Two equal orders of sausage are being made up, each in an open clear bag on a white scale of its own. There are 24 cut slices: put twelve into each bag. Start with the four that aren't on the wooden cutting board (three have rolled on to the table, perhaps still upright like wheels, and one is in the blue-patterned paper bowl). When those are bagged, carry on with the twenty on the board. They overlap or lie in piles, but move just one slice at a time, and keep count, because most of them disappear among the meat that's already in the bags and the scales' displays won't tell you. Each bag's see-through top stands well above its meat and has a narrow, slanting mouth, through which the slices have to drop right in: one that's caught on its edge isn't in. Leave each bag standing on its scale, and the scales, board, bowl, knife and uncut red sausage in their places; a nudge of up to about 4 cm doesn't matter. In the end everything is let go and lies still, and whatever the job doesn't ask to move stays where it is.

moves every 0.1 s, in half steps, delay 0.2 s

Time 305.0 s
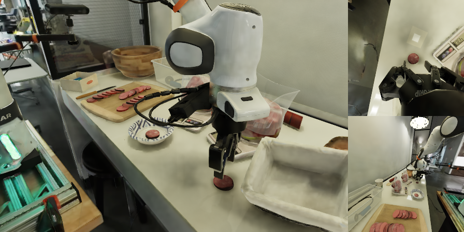C528 R527596350500600500553500585067e444454385

R502500496
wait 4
R501518502
R501534502
R501550502
R501562502
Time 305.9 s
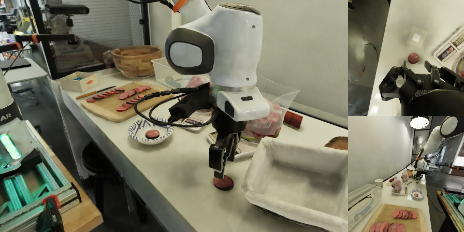C528 R527596350500600500553500585067e444454385

R503560500
R507554500
R512542499
R516532501
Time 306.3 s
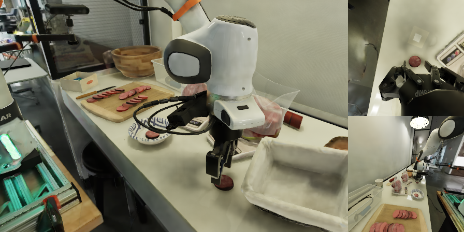C528 R525601350499600498553502585067e446457386

R518524502
R520518503
R520516503
R520516503
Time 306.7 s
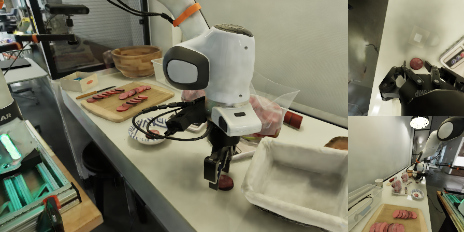C528 R524604350499600498554503584067e448459386

R517516500
R510512498
R506508498
hold
